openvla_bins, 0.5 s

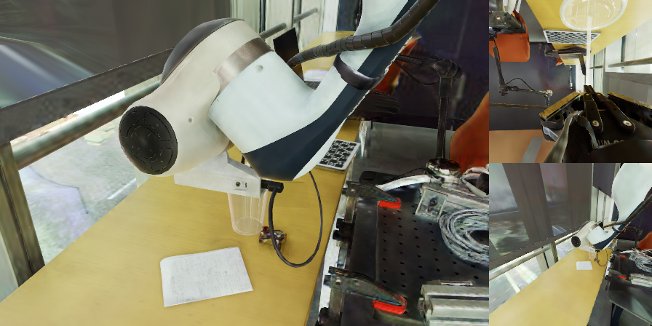R 9 -92 700, 31 -20 93, -95 -14 29, 5. Camera 473, 0 -90 -44

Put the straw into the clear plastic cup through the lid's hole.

128 138 132 128 128 128 1
